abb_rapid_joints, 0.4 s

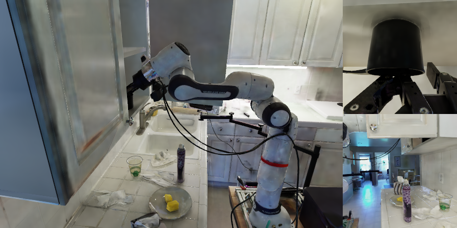R joints -34 -2 36 -83 -14 133 19, 711 -6 554, 77 -18 -61, 23 97 -1, 25. Camera 473 861 820, 2 -93 -37, -100 -2 0
MoveAbsJ [-34.3,-1.9,35.6,-82.6,-13.9,132.7,18.7], vmax, fine, tool0;
g_MoveTo 24.6;

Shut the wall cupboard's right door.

MoveAbsJ [-34.2,-3.4,35.1,-82.0,-12.2,131.2,17.6], vmax, fine, tool0;
g_MoveTo 24.1;
